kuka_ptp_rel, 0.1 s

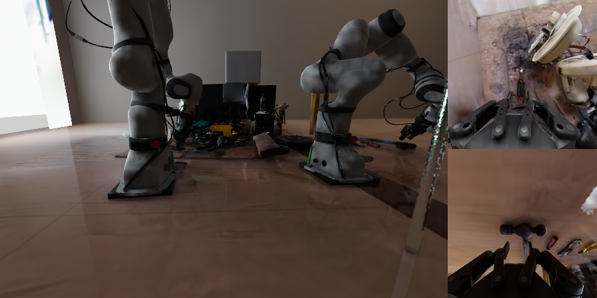R joints -47 45 -37 -99 79 119 54, 264 -975 52, 60 -3 -80, 1 100 -3, 50. L joints 85 6 -97 -162 55 153 -131, 345 264 33, 11 27 -96, 92 -39 0, 38. Camera -664 160 245, 97 -12 -23, -12 -99 0

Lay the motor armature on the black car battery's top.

R: PTP_REL {A1 0.57, A2 -1.03, A3 -0.64, A4 -0.30, A5 -1.41, A6 0.32, A7 1.21}
R: GRIP(50.1)
L: PTP_REL {A1 1.57, A2 -1.02, A3 -1.90, A4 -0.10, A5 -2.08, A6 0.82, A7 1.40}
L: GRIP(38.1)
